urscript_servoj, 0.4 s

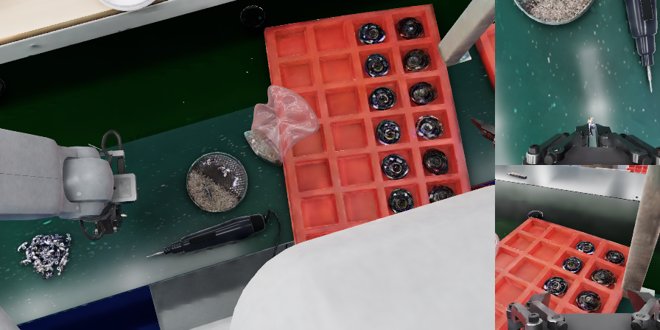R joints 82 -74 -85 115 3 -30 -79, 287 -465 194, 74 28 -61, 35 -94 0, 89. L joints -52 -71 137 -114 -64 21 6, 316 212 52, 0 -1 -100, -99 17 0, 10. Camera 104 25 1084, 22 -7 -97, -29 -96 0
servoj([1.4372, -1.2833, -1.4891, 2.0112, 0.0536, -0.5171, -1.3703]) # right
rq_move(0) # right
servoj([-0.9073, -1.2305, 2.3948, -1.9912, -1.1248, 0.3628, 0.1012]) # left
rq_move(227) # left

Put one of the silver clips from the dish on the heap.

servoj([-0.9397, -1.1414, 2.5152, -1.9993, -0.9590, 0.2898, 0.1142]) # left
rq_move(255) # left
